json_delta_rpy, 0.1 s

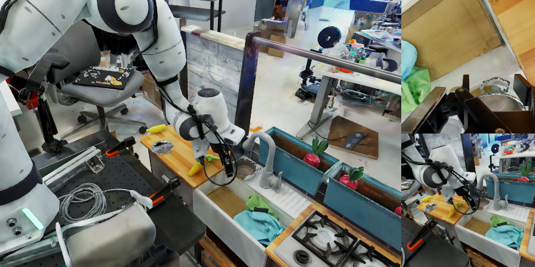R 611 -76 34, 19 -12 -97, 48 88 -2, 54. Camera 67 -587 743, 51 63 -59, 78 -63 0

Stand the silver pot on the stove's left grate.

{"arm": {"position": {"x": -0.1, "y": -0.4, "z": -0.3}}}
